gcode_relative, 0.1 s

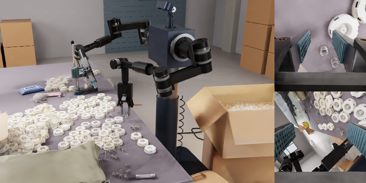R 492 -84 256, -9 85 -53, -38 -52 -77, 80. L 309 9 59, 0 0 -100, 83 -55 0, 37. Camera 868 1736 873, -33 -88 -34, -94 35 0

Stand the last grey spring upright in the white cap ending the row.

T1 G91 G1 X0.0 Y0.0 Z0.0 A0.0 B0.0 C0.0 S82.5
T2 G91 G1 X-6.4 Y-10.1 Z1.9 A0.0 B-0.1 C-1.8 S37.8
